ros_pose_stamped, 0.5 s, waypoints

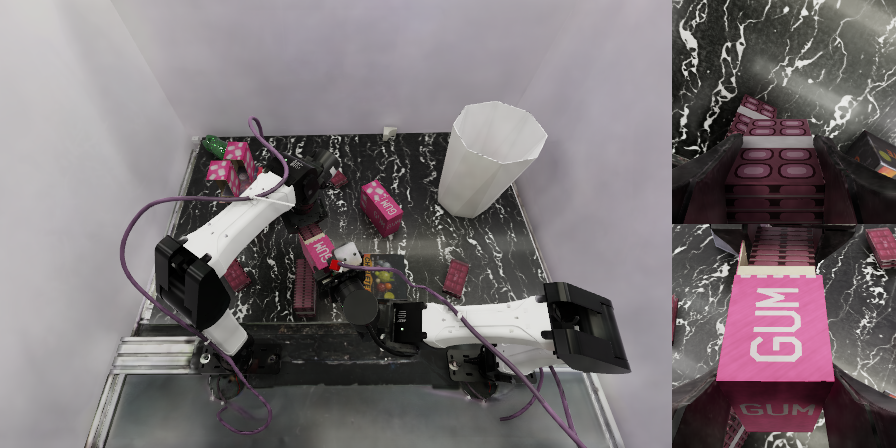R 177 88 209, 85 51 -13, 51 -86 -2, 54. L 295 154 182, 35 21 -91, 48 -88 -1, 48. Camera -103 45 850, 51 4 -86, 3 -100 -2
right_pose: {position: {x: 0.1773, y: 0.0881, z: 0.2089}, orientation: {x: -0.727, y: -0.195, z: -0.633, w: 0.180}}
right_gripper: {position: 0.0538}
left_pose: {position: {x: 0.2946, y: 0.1544, z: 0.1821}, orientation: {x: -0.947, y: -0.243, z: -0.201, w: 0.059}}
left_gripper: {position: 0.0480}

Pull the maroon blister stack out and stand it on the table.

right_pose: {position: {x: 0.1727, y: 0.0857, z: 0.2083}, orientation: {x: -0.727, y: -0.199, z: -0.633, w: 0.178}}
right_gripper: {position: 0.0138}
left_pose: {position: {x: 0.3185, y: 0.1703, z: 0.2027}, orientation: {x: -0.919, y: -0.267, z: -0.277, w: 0.084}}
left_gripper: {position: 0.0039}
